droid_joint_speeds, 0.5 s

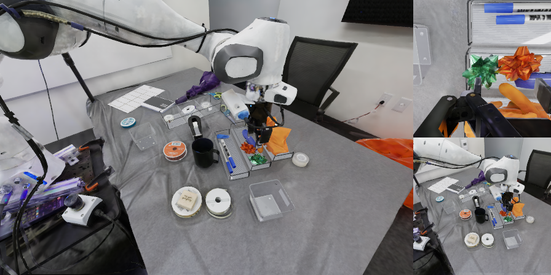R joints -28 56 -5 -61 2 118 -7, 666 -405 136, -1 -4 -100, 42 91 -4, 65. Camera 307 -658 536, 40 62 -67, 81 -58 -6

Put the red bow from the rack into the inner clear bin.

[0.01, 0.04, 0.01, 0.00, 0.00, 0.04, 0.01, 0.26]
